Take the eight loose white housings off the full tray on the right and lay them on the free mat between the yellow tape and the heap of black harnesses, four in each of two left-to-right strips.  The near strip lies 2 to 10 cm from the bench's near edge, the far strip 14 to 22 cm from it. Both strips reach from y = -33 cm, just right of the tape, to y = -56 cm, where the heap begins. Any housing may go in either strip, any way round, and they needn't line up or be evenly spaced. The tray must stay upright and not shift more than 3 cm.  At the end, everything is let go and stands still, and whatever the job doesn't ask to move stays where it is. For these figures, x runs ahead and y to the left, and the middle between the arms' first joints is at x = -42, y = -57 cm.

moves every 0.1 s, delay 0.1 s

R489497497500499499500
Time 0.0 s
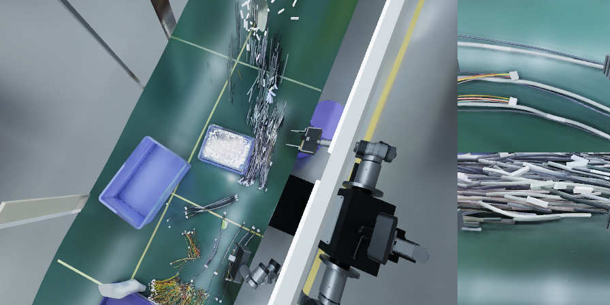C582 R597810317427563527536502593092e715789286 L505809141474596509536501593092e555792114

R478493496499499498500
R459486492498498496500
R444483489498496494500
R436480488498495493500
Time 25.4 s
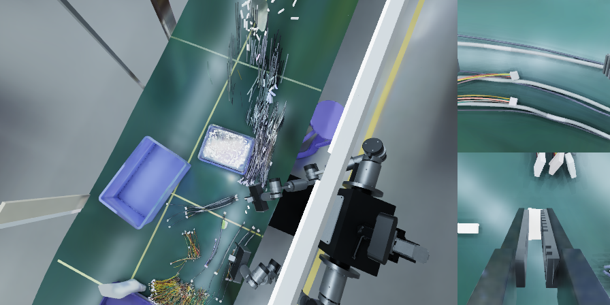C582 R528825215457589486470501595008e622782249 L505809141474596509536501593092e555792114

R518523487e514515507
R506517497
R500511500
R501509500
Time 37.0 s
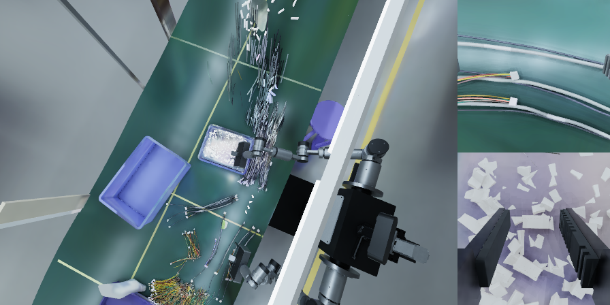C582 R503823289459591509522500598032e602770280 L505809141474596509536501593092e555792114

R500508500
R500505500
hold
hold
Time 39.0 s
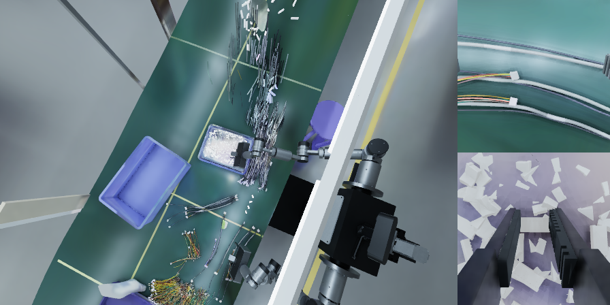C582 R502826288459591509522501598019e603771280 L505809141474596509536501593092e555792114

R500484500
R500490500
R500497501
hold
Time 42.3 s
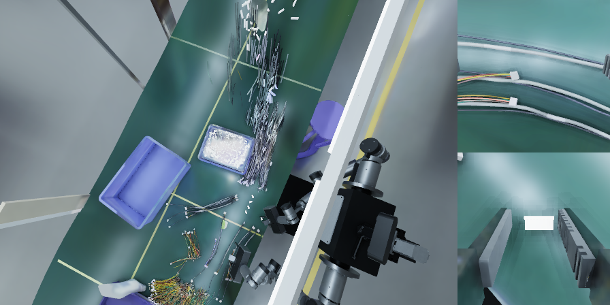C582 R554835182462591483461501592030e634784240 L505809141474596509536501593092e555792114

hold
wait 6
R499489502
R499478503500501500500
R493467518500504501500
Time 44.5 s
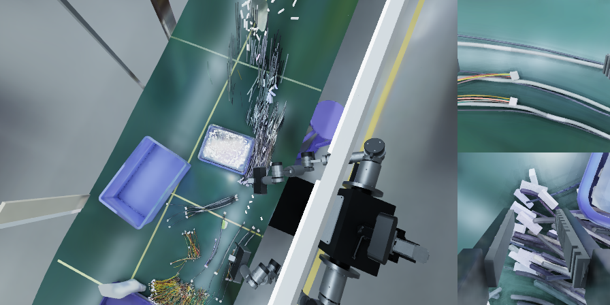C582 R527816250459591499500501600026e614783269 L505809141474596509536501593092e555792114

R477503559501509500500
R476504561500508500500
R477505560500507500500
R478505558500505501500
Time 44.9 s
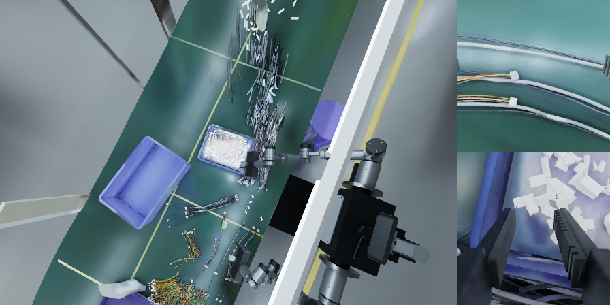C582 R516818275459591505513501599025e610779281 L505809141474596509536501593092e555792114

R478506557500504501500
R483508542
R489509527
R495508513
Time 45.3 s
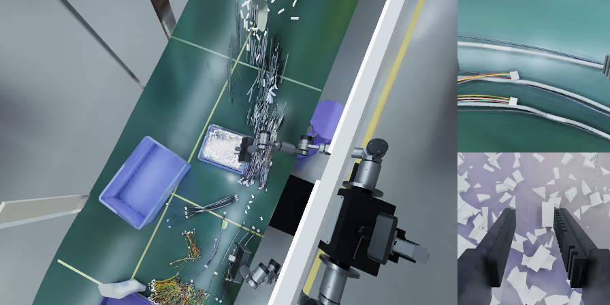C582 R508821296459591507518501598025e606775290 L505809141474596509536501593092e555792114

R499508504
R500508500
R500508500e501502493
R500505500e500501493
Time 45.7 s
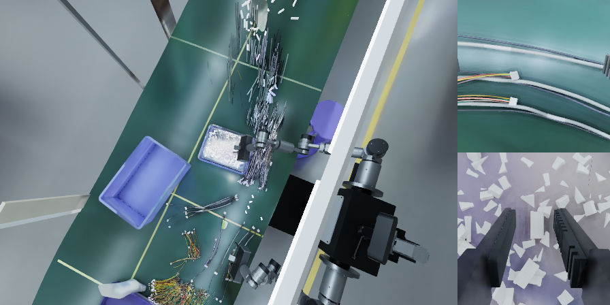C582 R507824298458591507518501598025e606775291 L505809141474596509536501593092e555792114

hold
hold
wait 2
R500502499
R500504499
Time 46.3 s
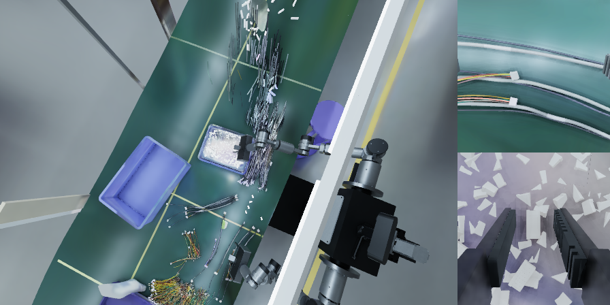C582 R507825298458591507518501598025e607775290 L505809141474596509536501593092e555792114

R500504499
R500503500
R500502500
hold
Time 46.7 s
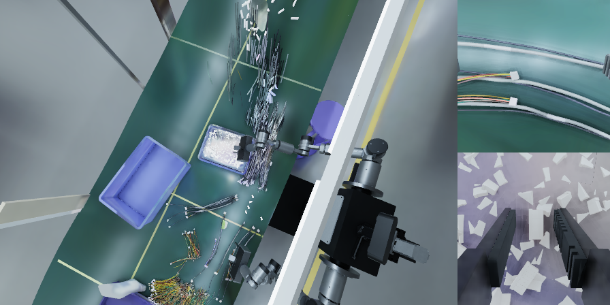C582 R507826298458591507518501598025e607776290 L505809141474596509536501593092e555792114

R500501500500500500475
R500500500500500500475
R500500500500500500485
R500500500500500500493
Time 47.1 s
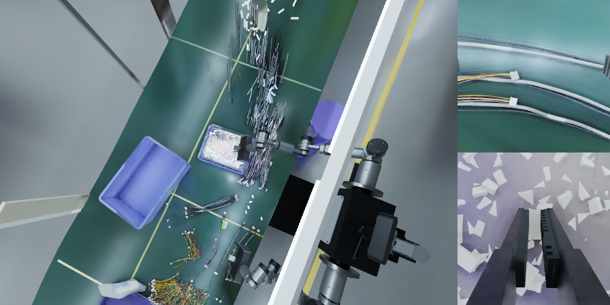C582 R507827298458591507518501598008e607776290 L505809141474596509536501593092e555792114

R500500500500500500493
R500500500500500500493
R500497500
R500493500
R501488500
R500483500
R499490500e496496495
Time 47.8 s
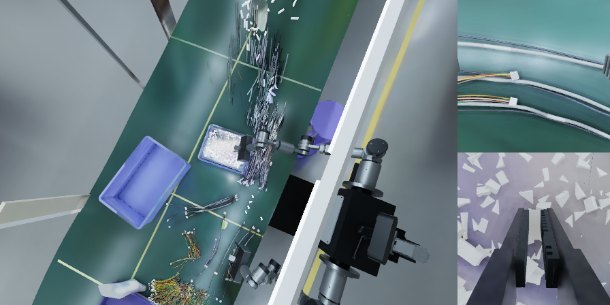C582 R508824298459591507518501598008e606775290 L505809141474596509536501593092e555792114

R499497500e498498495
hold
hold
hold
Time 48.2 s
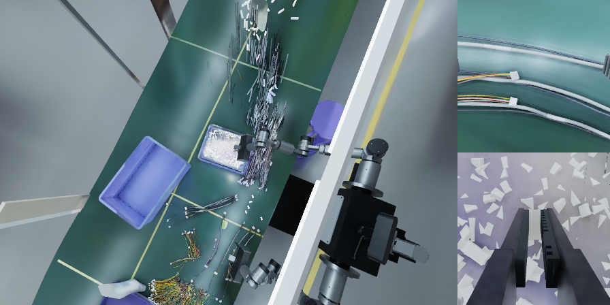C582 R507821298458591507518501598008e606774289 L505809141474596509536501593092e555792114

R497498488500499500493
R494496476
R491495457500497500493
R487493443500494500493
R488494434500493500493
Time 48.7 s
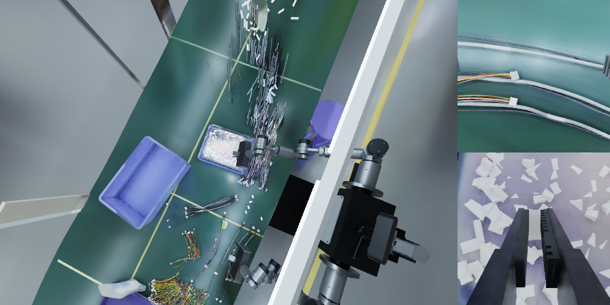C582 R504820284459591505514501599008e603772282 L505809141474596509536501593092e555792114

R490495432500492500493
R496497432500491500493
R500497430500491500493
R509499431500490500493
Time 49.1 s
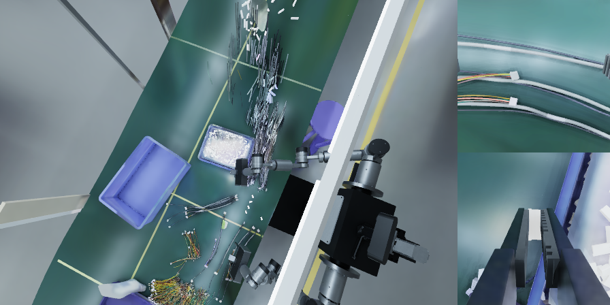C582 R502819255459591500502501600008e601766270 L505809141474596509536501593092e555792114

R517500434500490500493e511502465
R527502437500490500493e518511465
R535503440500490500493
R542505446500491500493
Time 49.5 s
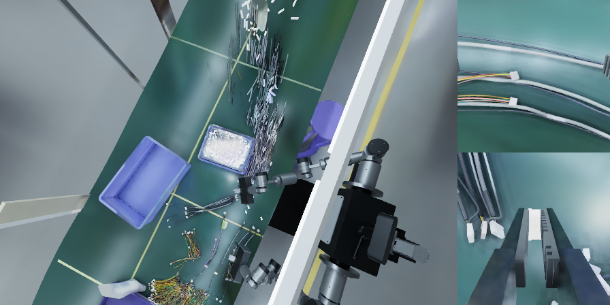C582 R510818228458591494488501599008e606768256 L505809141474596509536501593092e555792114

R547506450500491500493
R552508455500492499493
R555509457500493499493e533524486
R555513462500494500493e534524492
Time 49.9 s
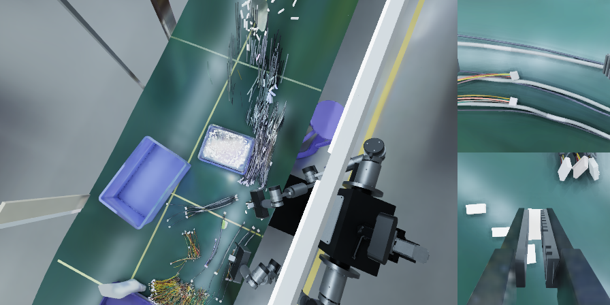C582 R531820208459591489475501597008e620777245 L505809141474596509536501593092e555792114

R557516464500495500493
R551522470
R543526476
R525523486e517513505
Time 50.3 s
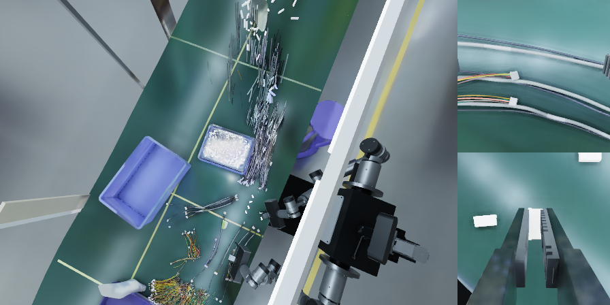C582 R553827193460591487470501595008e634786241 L505809141474596509536501593092e555792114

R509517495e503508509
R501512501
R501509500
R500505500500499500514
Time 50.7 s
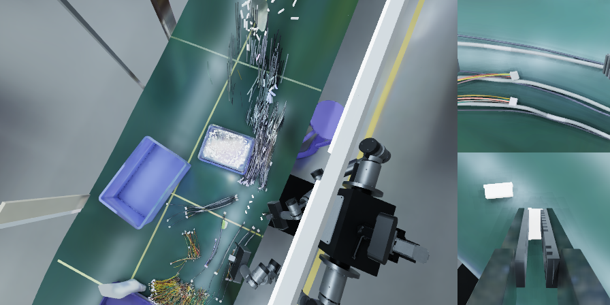C582 R557834191460591487470500595008e639789243 L505809141474596509536501593092e555792114

R500501500500499500512
R500500500500500500507
hold
hold
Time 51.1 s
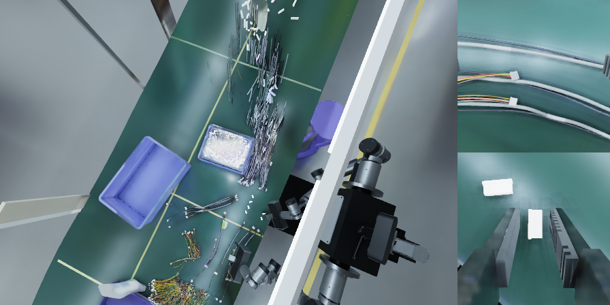C582 R557835191460591487470501595020e639789243 L505809141474596509536501593092e555792114

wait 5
R499488501500499500500
R499476503500498500500
R491465519500495500500
R483457533500493500500
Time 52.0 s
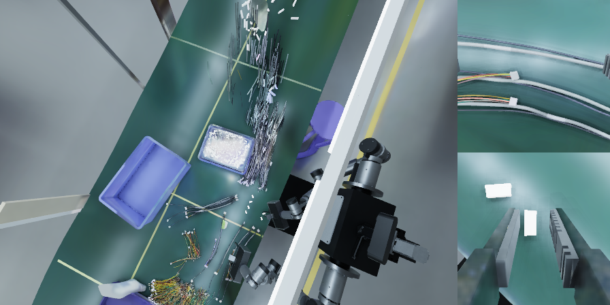C582 R557828193461591485466501594020e636788245 L505809141474596509536501593092e555792114

R475467548500493500500e467496533
R473481556500491500500e468499543
R470488560500490500500
R469493562500490500500
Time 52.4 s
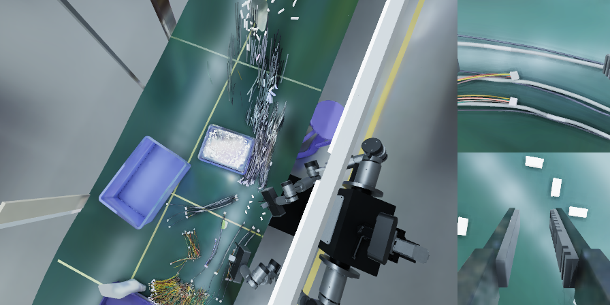C582 R546816213463591480454501589020e624787257 L505809141474596509536501593092e555792114

R470497561500489500500
R469499563500489500500
R470501563500490500500
R470501562499489500500
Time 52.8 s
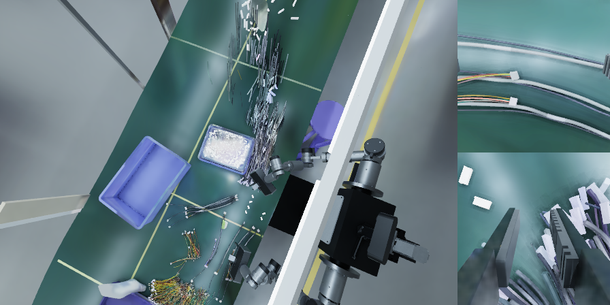C582 R534816239467591474439501579020e614783276 L505809141474596509536501593092e555792114

R470503561500490500500
R469503563500492500500
R470505562500493500500
R470506561500494500500
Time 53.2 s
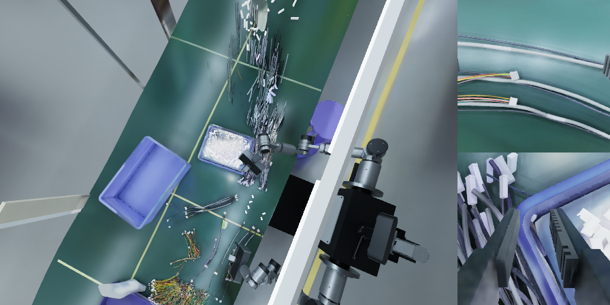C582 R521818265472591469427501569020e607775292 L505809141474596509536501593092e555792114

R476507548500497500500
R482508536500499501500
R491510517
R497508505
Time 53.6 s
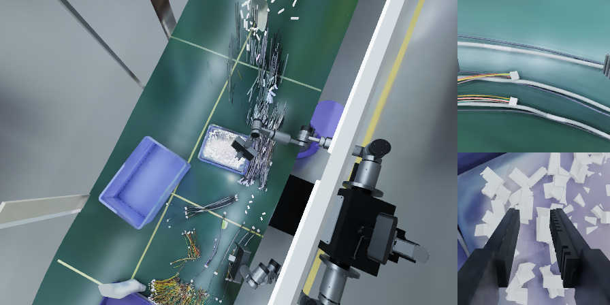C582 R512822283473591468424501565020e601764301 L505809141474596509536501593092e555792114

R500508500
R500509500
R500505500e499500494
Re499499494
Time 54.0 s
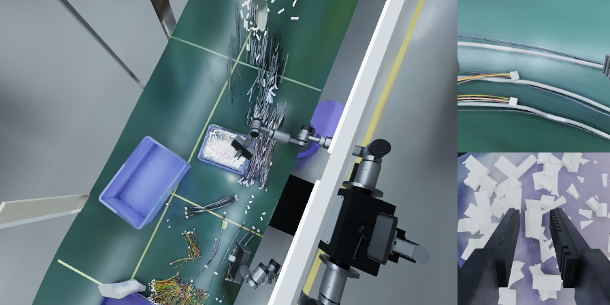C582 R511825285472591468425500566020e601764302 L505809141474596509536501593092e555792114

hold
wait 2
R500502500
R500505501
R500505501
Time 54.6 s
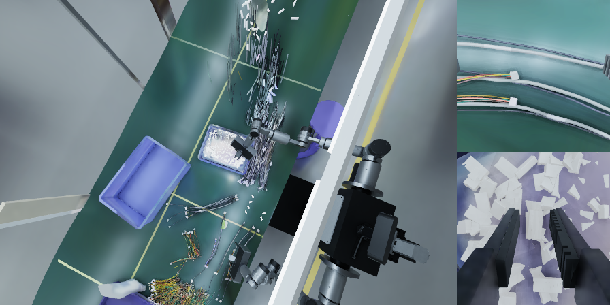C582 R511825284472591468424500566020e601765300 L505809141474596509536501593092e555792114

R500503500
hold
hold
R500500500500500500480
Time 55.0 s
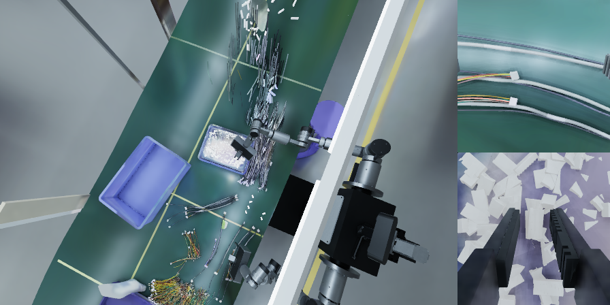C582 R511826284472591468425500566020e601765300 L505809141474596509536501593092e555792114

R500500500499500500480
R500501500500500500490
R500500500500500500493
R501500500500500500493
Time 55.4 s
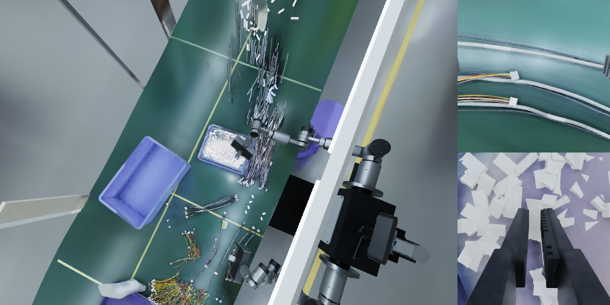C582 R511826284473591468424500565008e601765300 L505809141474596509536501593092e555792114

R500500500500500500493
R500497500
R500493500
R500488500
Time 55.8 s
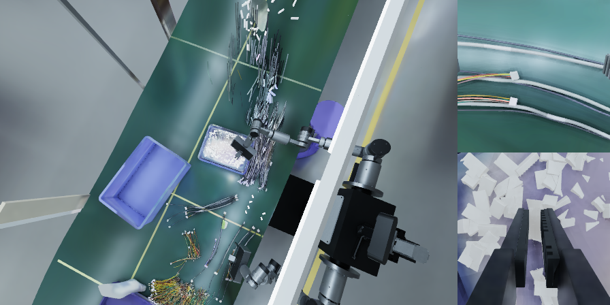C582 R511826284473591468424500565008e601765300 L505809141474596509536501593092e555792114

R500484500
R500490500
R500498500
Re499499495
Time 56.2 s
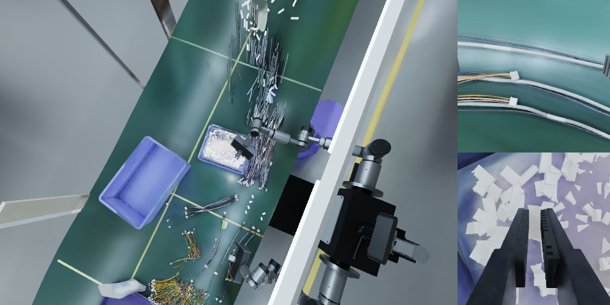C582 R511821284472591468424500565008e600764300 L505809141474596509536501593092e555792114

hold
hold
hold
hold
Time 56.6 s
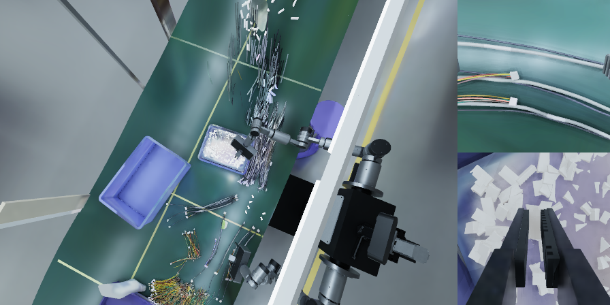C582 R511821284472591468424500565008e600764299 L505809141474596509536501593092e555792114

hold
R496497489
R492495477500501500493
R487494458500502500493
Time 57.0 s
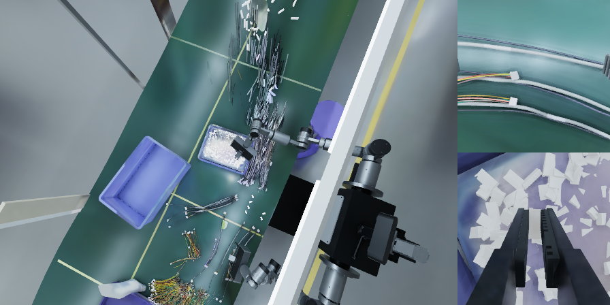C582 R510821281473591468425501566008e600763297 L505809141474596509536501593092e555792114

R482493443500503500493
R485494436500504500493
R489496433500504500493
R501498431500505500493
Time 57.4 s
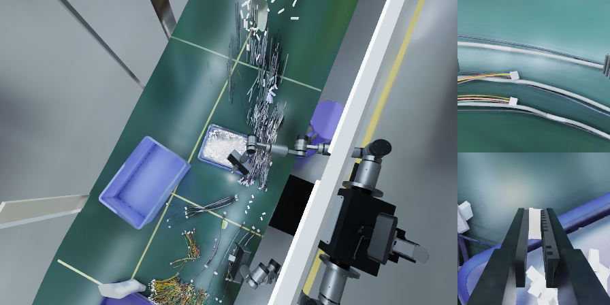C582 R504818257471591469429501570008e596760285 L505809141474596509536501593092e555792114

R511498434500505500493
R526501437500505500493
R537502443500506500493e530535454
R549506450500505500493e538539456
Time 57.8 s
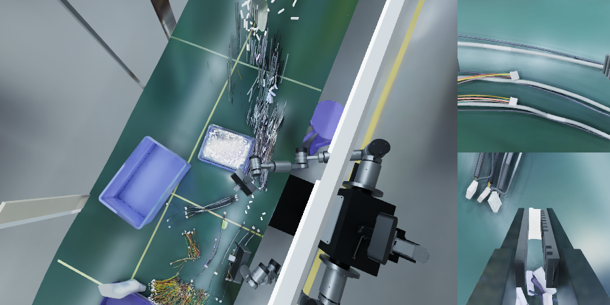C582 R511817231468591472435501576008e601766269 L505809141474596509536501593092e555792114

R555506456500505500493
R557507462500505500493
R559509465500505500493
R559513469500504500493
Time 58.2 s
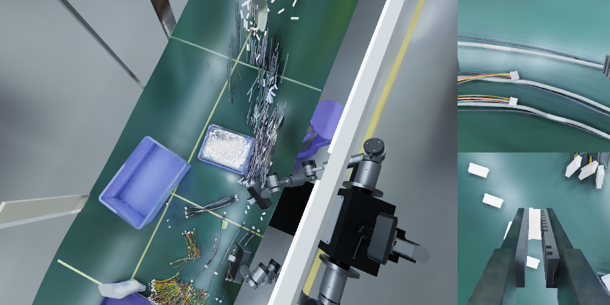C582 R534820213466591475442500581008e619781253 L505809141474596509536501593092e555792114

R560516471500503499493e547525487
R554523476e543523495
R545528481500501500493
R525524490
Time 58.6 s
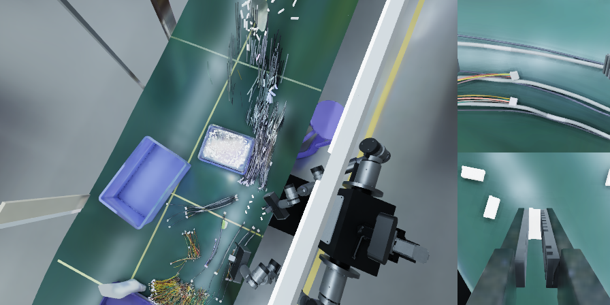C582 R558827201465591476445501583008e638791247 L505809141474596509536501593092e555792114

R509518497
R502513501
R501510501
R499504501500501500514e498502505
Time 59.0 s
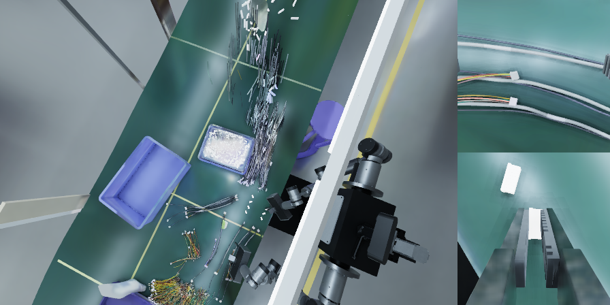C582 R562834199465591476445500584008e645794248 L505809141474596509536501593092e555792114

R499501501500500500512e496501504
R499500501500500500507
hold
hold
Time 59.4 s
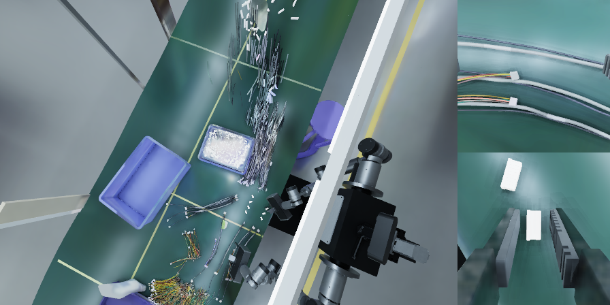C582 R562835199465591476445501584020e644794248 L505809141474596509536501593092e555792114

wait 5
R499488502500503500500
R498475503500505500500
R491463518500510500500
R483457534500515500500
R476466548500520500500
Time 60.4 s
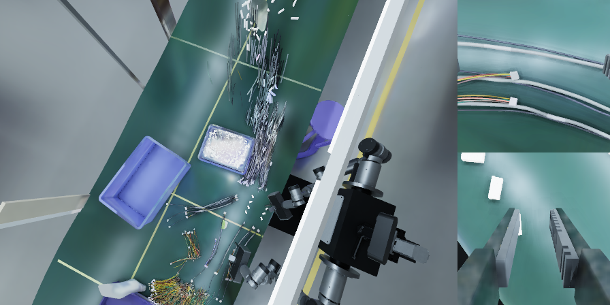C582 R559824205463591481456501590020e640792247 L505809141474596509536501593092e555792114

R473480556500523500500e475495515
R470488562500526500500e476496519
R469493563501527501500
R471497562501528500500
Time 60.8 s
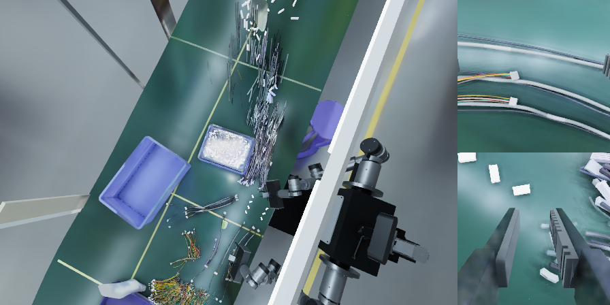C582 R547815229458591495490501600020e630788251 L505809141474596509536501593092e555792114

R471499562500528500500
R470500561500527501500
R471501561500527500500
R471502563500525500500
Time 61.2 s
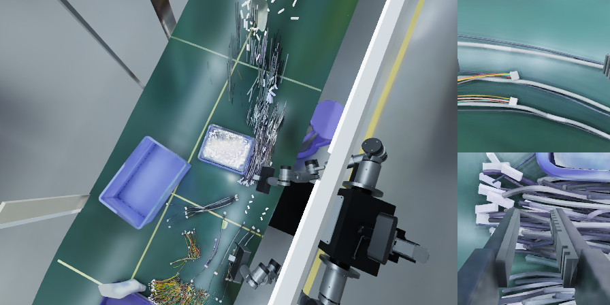C582 R535816255461591512533501595020e621785257 L505809141474596509536501593092e555792114

R471503562501523500500
R470505563501519500500
R470506561500515501500
R477508548500510501500
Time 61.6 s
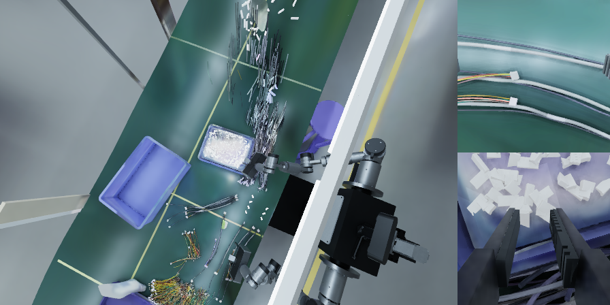C582 R522819282467591524561501580020e611778266 L505809141474596509536501593092e555792114

R483509537500506500500
R491509519
R497508506
R500508500
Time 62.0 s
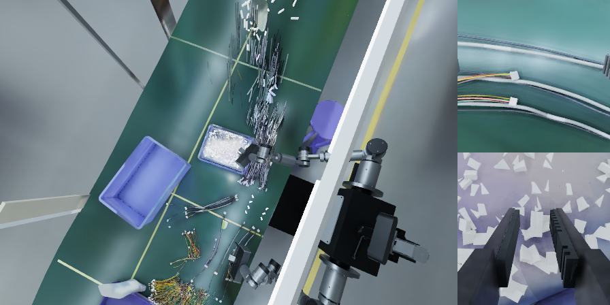C582 R516822295469591528567500574020e606774274 L505809141474596509536501593092e555792114

R500508500
R500505500
hold
hold
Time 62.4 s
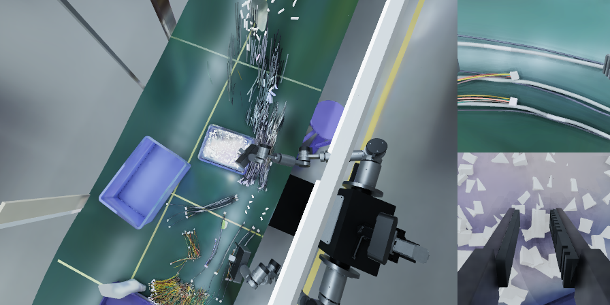C582 R515824295469591527567501574020e607775274 L505809141474596509536501593092e555792114

hold
R501503501
R502505502
R501505501
R500504500
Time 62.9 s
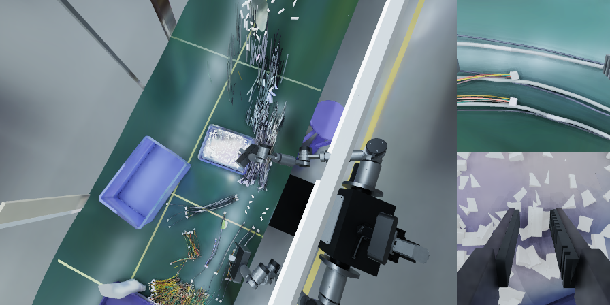C582 R516826295469591527567501574020e607776274 L505809141474596509536501593092e555792114

hold
hold
R500500500500500500480
R500500500500500500480
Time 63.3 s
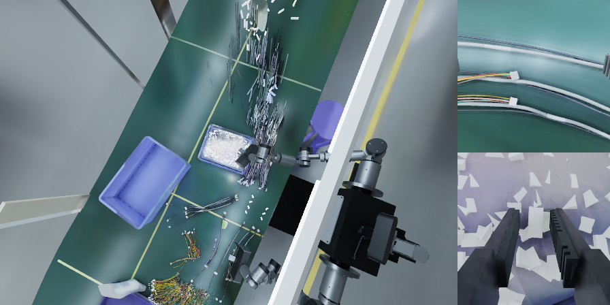C582 R516827295469591527567501574020e607776274 L505809141474596509536501593092e555792114

R500500500500500500490
R500500500500500500493
R500500500500500500493
R500500500500500500493
R500496500
R500493500
R500488500
